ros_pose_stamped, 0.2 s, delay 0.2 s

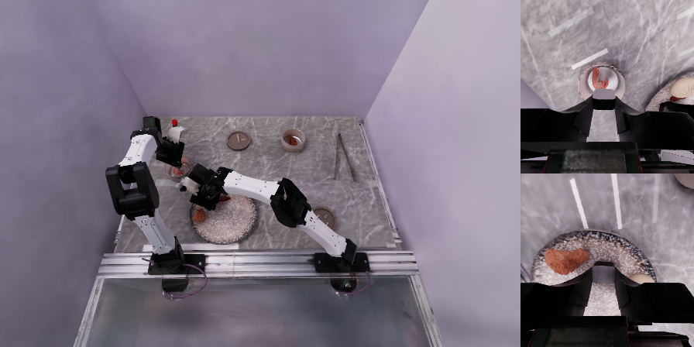R 238 208 29, 7 46 -89, 98 -18 -2, 41. L 398 356 95, 38 -19 -90, -41 -91 2, 39. Camera -177 20 954, 52 -2 -86, -1 -100 2
right_pose: {position: {x: 0.2380, y: 0.2075, z: 0.0288}, orientation: {x: -0.748, y: -0.620, z: -0.177, w: 0.157}}
right_gripper: {position: 0.0412}
left_pose: {position: {x: 0.3975, y: 0.3558, z: 0.0948}, orientation: {x: 0.954, y: -0.204, z: 0.212, w: 0.056}}
left_gripper: {position: 0.0393}

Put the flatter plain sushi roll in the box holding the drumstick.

right_pose: {position: {x: 0.2395, y: 0.2072, z: 0.0590}, orientation: {x: -0.748, y: -0.614, z: -0.193, w: 0.164}}
right_gripper: {position: 0.0344}
left_pose: {position: {x: 0.3975, y: 0.3604, z: 0.0571}, orientation: {x: 0.950, y: -0.211, z: 0.226, w: 0.051}}
left_gripper: {position: 0.0331}
